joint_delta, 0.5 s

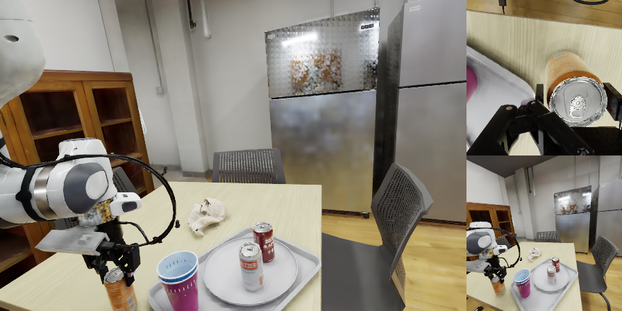R joints -2 5 16 -164 -8 168 15, 338 100 89, 0 0 -100, -10 99 0, 63. Camera -20 -358 490, 91 33 -25, 31 -94 -11

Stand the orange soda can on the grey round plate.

R497501503501497500500456
